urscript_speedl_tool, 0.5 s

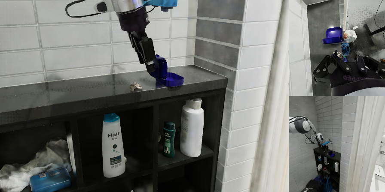R 7 173 704, 25 94 24, 33 15 -93, 61. Camera 545, 0 36 93, 100 1 0

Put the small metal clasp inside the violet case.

speedl(in_tool([-0.025, -0.032, -0.006, -0.22, -0.27, 0.54]), a=5)
rq_move(60)
